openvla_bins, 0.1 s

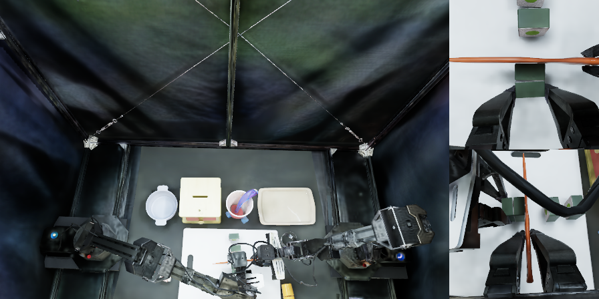R 103 393 1131, -75 35 56, -9 -89 44, 5. L 46 451 1151, -8 1 100, 99 -13 8, 36. Camera 1254, 1 -43 -90

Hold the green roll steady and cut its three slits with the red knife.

128 128 128 128 128 128 0 128 128 128 128 128 128 91
